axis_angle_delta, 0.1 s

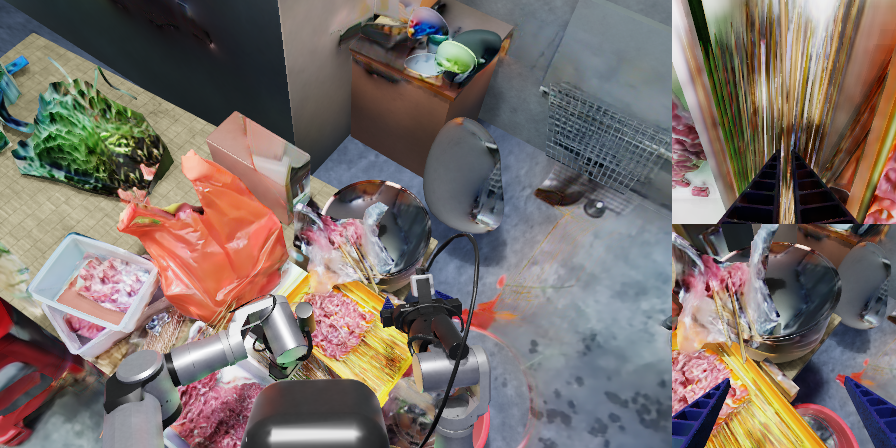R 433 -224 224, 78 11 -62, 13 -99 -1, 103. L 330 43 44, 0 0 -100, 78 -62 0, 12. Camera 6 -47 1313, 49 -1 -87, -4 -100 -1

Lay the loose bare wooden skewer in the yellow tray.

left position: 0.0 0.0 -0.4; gripper: 1.3
